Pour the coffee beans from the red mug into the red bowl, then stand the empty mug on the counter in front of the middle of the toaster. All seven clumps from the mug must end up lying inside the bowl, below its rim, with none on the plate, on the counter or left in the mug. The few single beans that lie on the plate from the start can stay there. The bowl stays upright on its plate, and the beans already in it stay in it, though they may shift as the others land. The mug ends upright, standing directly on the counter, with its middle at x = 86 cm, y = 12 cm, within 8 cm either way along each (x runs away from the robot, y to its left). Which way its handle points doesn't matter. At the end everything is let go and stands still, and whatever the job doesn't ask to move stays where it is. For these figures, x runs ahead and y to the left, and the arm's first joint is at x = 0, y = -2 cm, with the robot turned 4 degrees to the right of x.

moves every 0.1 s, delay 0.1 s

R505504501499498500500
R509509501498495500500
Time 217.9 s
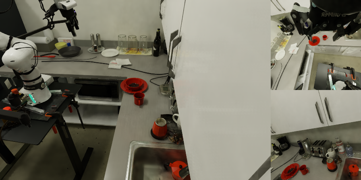C536 R406580515511597521494480598089e282529475

R516515502496492501500
R522519503495489501500
R531527504493485501500
R538532506491481501500
R548539507489476502500
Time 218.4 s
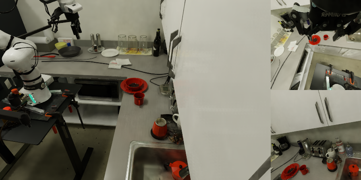C536 R412588516508598517482485597089e292524476

R555543509487472502500
R564550511485467503500
R570555513484464504500
R575559514483461505500
R577561515483460506500
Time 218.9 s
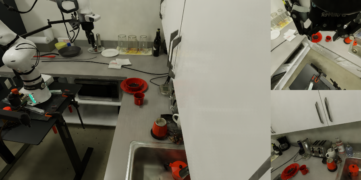C536 R431607517502600499446502584089e319516479

R578562515482458506500
R579562515482457505500
R578562515482456505500
R578562515482455505500
R577562514481454506490
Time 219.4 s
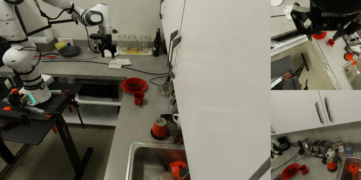C536 R453629519502597477413513547089e352518485

R577563513480453506490
R576563512480452505482
R576564510479451505490
R573563508479450505480
R571562506478450505489
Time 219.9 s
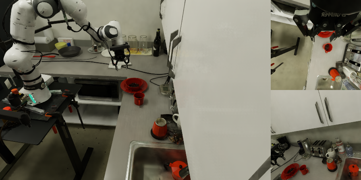C536 R480656521519588456403510478066e382535492

R566558505479452504482
R562555504480454504491
R555549503482459503487
R549544501484463502495
R542537500486470501500
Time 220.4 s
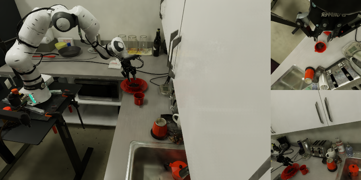C536 R496676521539579452427494432044e395551497

R536532500489474501500
R529524501492481501500
R524518501494485500500
R518509503496490499500
R514502504497493499500
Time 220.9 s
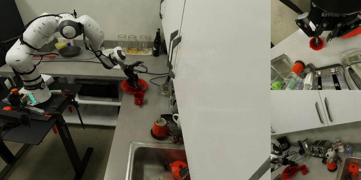C536 R505689519549575454447483417042e401561499

R511498505499496498500
R510495505499497498500
R509495504499497498500
R508496503
R507498502
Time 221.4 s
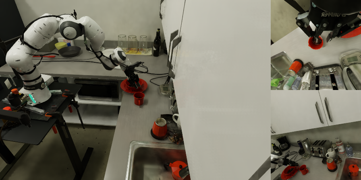C536 R507689519551573455450482415042e401563500

R504499502
R502500501
hold
hold
hold
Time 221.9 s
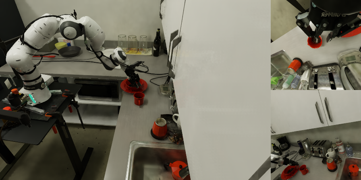C536 R508689520552573455451482414042e402565500

R505509496
R509518492
R514529488
R517538486
R517537488
R516533490
R513525493
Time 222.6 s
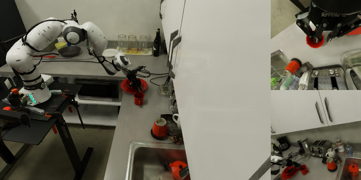C536 R512700515552573455452481414042e405572500

R511518495
R508510498
R506504499
R504501499
R502500499
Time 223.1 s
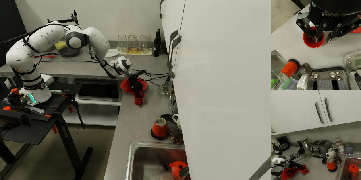C536 R515704514552572455452482414042e406578500

R501500499501501501460
R500501499501501501460
R500501499501501501461
R499502499502501501472
R499502500501501501482
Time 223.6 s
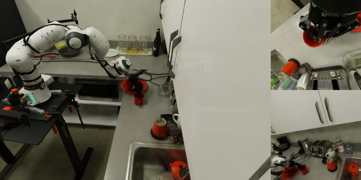C536 R515704514552572455452482414010e407578500

R499502501501501501491
R498502501501500501491
R498502501501501500491
R498502501
R498502501
R498502501
R498502501
R498502501
R498502501
R498502501
R498492502
R498482503
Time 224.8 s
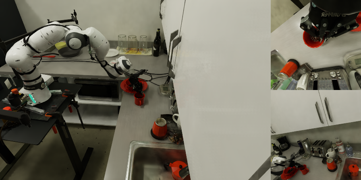C536 R515704513552573455451482414010e407578499

R497467510
R497452516
R496438529500501499491
R493430538500503499491
R489434550505505496491
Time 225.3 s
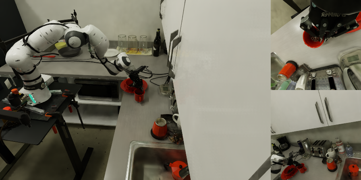C536 R516696524551576459448489415010e405574501

R486441559510506493491
R485453562516507490491
R486462562520508488491
R487471561523508487491
R490475558524507485491
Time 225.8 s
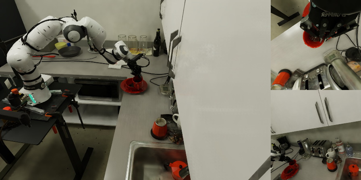C536 R512684550555578472442512420010e401568506

R492478551523505485491
R495479544521504484491
R497480533517502486491
R499482526514501487491
R501483517510500489491
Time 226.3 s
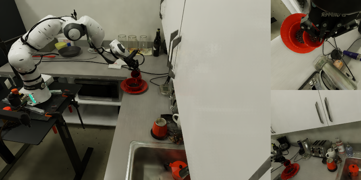C536 R509682572565575492440545434010e399568510

R502484512507500490491
R503485505503499493491
R504486500500499494491
R505486497499499495491
R506486496498498496491
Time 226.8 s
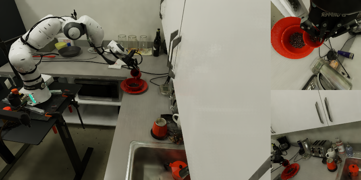C536 R508681577570572498442555440010e398568513

R506486495498498496491
R506486495497498496491
R505486496498498496491
R503487498498499497491
R501489500
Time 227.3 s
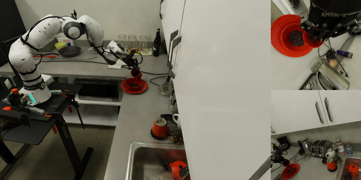C536 R509679576572569499445556438010e397568513

R499493500
R498498498
R497502496
R497503496
R498502496
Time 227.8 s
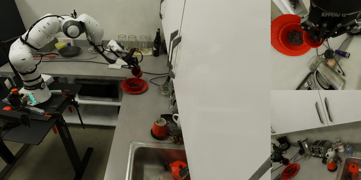C536 R509677576573569499445556438010e397566513

R499500498
hold
hold
hold
hold
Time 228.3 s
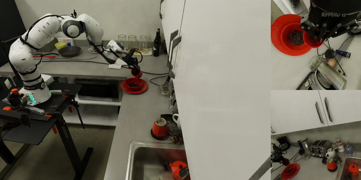C536 R509677576573569498445556438010e397566513

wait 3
R502500499505502497491
R504498498510505494491
R506497494518508489491
R507497492521509487491
R504497494519507489491
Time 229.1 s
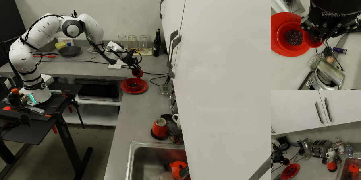C536 R511677575578563500446566447010e396566514

R502499492520508488491
R500499494518506489491
R499499491523510483491
R496500487526513478491
R491502484530515474491
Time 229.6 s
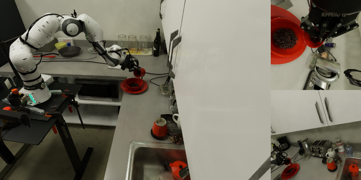C536 R513676571588547505456586473010e395566516

R485505487528513475491
R482508489525511477491
R485510491519509480491
R488512492515507483491
R491513493513506485491
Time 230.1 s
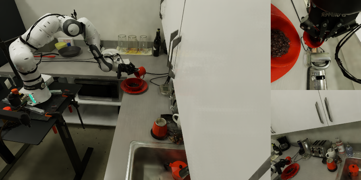C536 R507676565599514498486599510010e393569521

R493514493512506486491
R493515493511506486491
R492517492510507486491
R492517492510508486491
R492517493509508486491
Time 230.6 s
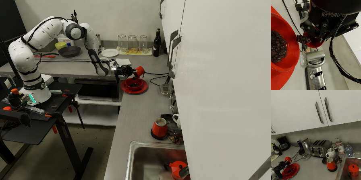C536 R503676562600496492506597525010e392576525

R494516495508508488491
R496515496508508489491
R499514496505506493491
R502513497503505496491
R504513497501504498491
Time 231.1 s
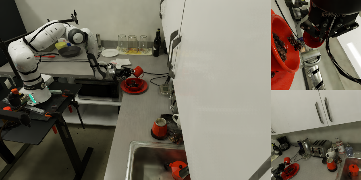C536 R499677561598484486520593532010e391583528

R505513496501503499491
R504513496501503500491
R503514496500503500491
R503513497
R503509499
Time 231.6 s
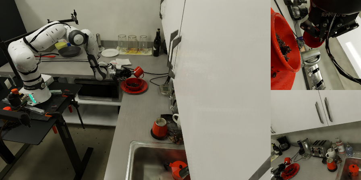C536 R500679560597483484521592533010e392586529

R502504500
hold
R501497500
R500497500
R500497500
